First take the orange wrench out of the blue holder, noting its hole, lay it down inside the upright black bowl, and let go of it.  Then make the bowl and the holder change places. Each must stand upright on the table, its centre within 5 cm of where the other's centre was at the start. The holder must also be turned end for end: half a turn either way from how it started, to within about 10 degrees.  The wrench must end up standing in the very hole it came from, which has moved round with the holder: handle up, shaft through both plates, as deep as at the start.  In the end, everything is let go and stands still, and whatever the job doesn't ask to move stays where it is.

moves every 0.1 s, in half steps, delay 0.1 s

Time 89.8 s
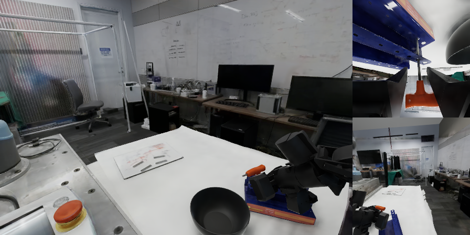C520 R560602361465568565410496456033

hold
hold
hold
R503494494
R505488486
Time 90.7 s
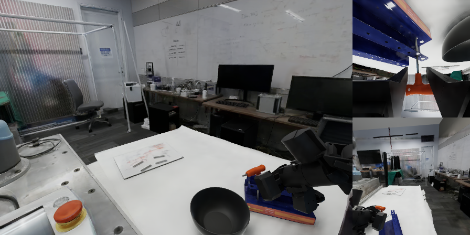C520 R562598358464567565411496455032

R510486487
R508482489
R506476489
R506474489
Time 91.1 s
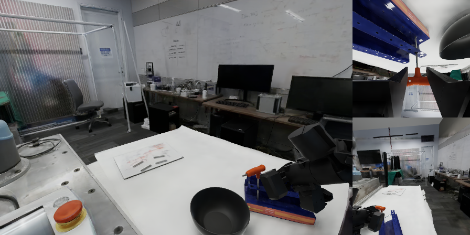C520 R563594355464568565411496455032

R506474489
R507472490
R506478491
R506476491
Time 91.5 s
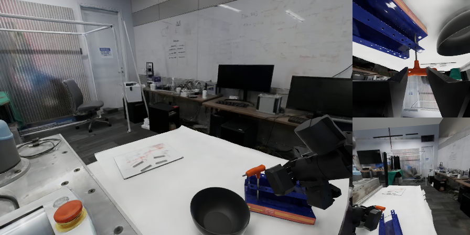C520 R564588353464568565411496455032

R504474493
R504478493
R503488497
hold
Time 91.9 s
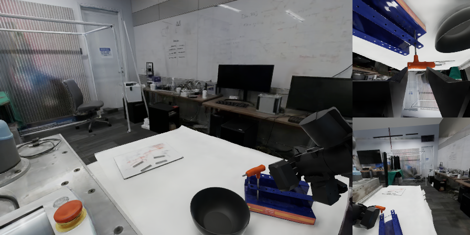C520 R565584352464567565411496455032

hold
hold
hold
hold
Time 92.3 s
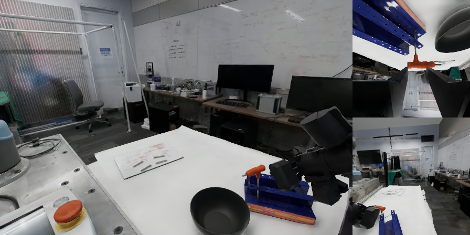C520 R565584351464567565411496455032

hold
hold
hold
hold
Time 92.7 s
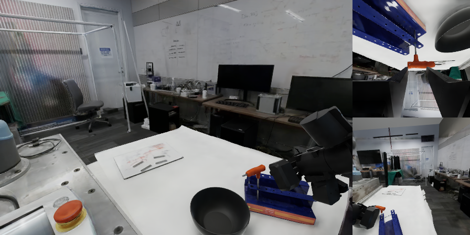C520 R565584352464567565411496455032

hold
hold
hold
hold
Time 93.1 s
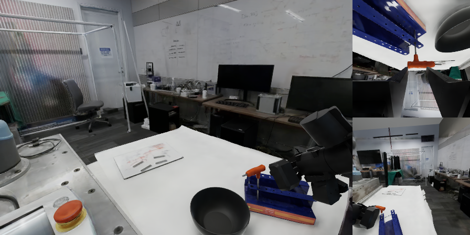C520 R565584352464567565411496455032

done
